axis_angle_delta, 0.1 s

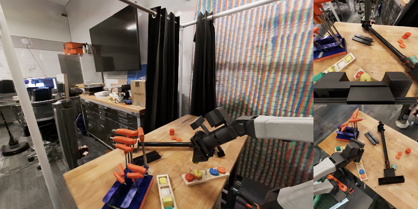R 284 0 102, 73 14 -66, 18 -98 -1, 32. Camera 62 454 470, 69 -68 -24, -71 -71 -2

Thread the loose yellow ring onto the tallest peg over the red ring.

position: -1.4 1.2 0.6; rotation: 0.01 -0.47 0.88 4.0; gripper: 2.1
